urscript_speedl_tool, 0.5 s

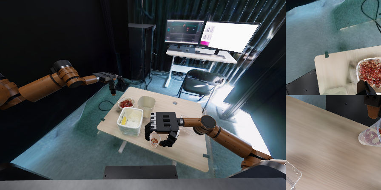R 90 600 273, -4 97 -24, 76 -12 -64, 67, tips -95 -69 153, -115 -138 153, -90 -158 152, -37 -90 43, -18 -109 35. L -236 511 648, 11 96 -26, -20 28 94, 151, tips -93 47 167, -182 207 116, -158 230 113, -37 90 42, -18 109 36. Base. Camera 697, 1 65 76, 100 -2 0

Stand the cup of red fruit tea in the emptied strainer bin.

speedl(in_tool([-0.013, -0.004, 0.002, 0.00, 0.00, 0.00]), a=5) # right
rq_move(179) # right
set_thumb([0.003, -0.003, -0.003]) # right
set_index([0.014, 0.020, -0.009]) # right
set_middle([0.017, 0.025, -0.009]) # right
set_ring([0.000, 0.000, 0.000]) # right
set_little([0.000, 0.000, 0.000]) # right
speedl(in_tool([0.000, 0.000, 0.000, 0.00, 0.00, 0.00]), a=5) # left
rq_move(0) # left
set_thumb([0.000, 0.000, 0.000]) # left
set_index([0.000, 0.000, 0.000]) # left
set_middle([0.000, 0.000, 0.000]) # left
set_ring([0.000, 0.000, 0.000]) # left
set_little([0.000, 0.000, 0.000]) # left
set_base([0.000, 0.000, 0.000])
